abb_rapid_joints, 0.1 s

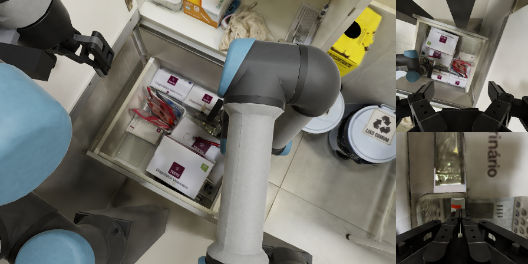R joints -177 -11 108 -185 -89 294, 451 -71 -383, -4 1 -100, 93 -36 -4, 1. L joints -204 -117 113 -86 -90 157, 327 229 341, 0 0 -100, 2 100 0, 79. Camera 151 2 758, 23 4 -97, 17 -99 0
T_ROB_R: MoveAbsJ [-176.8,-10.6,107.6,-184.8,-89.1,293.8], vmax, fine, tool0;
T_ROB_R: g_MoveTo 1.2;
T_ROB_L: MoveAbsJ [-204.3,-117.1,112.8,-85.9,-89.9,156.5], vmax, fine, tool0;
T_ROB_L: g_MoveTo 79.5;

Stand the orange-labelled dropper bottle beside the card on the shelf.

T_ROB_R: MoveAbsJ [-176.8,-10.4,107.2,-185.0,-89.5,293.8], vmax, fine, tool0;
T_ROB_R: g_MoveTo 0.0;
T_ROB_L: g_MoveTo 79.8;
